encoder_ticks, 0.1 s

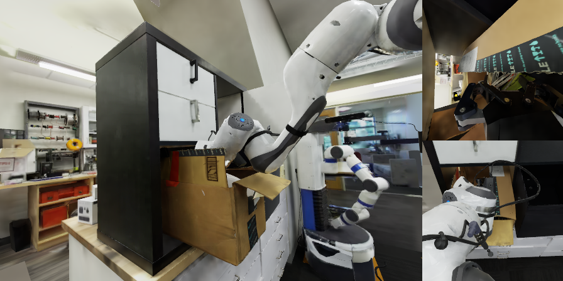R joints 34 33 -40 -104 -64 172 -11, 785 -13 222, 70 -38 -60, -64 1 -76, 85. Camera 367 522 356, 57 -82 6, -82 -57 -5
2433,2420,1594,866,1322,4005,1925,85

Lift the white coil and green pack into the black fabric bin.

2446,2344,1619,816,1381,3963,1915,85
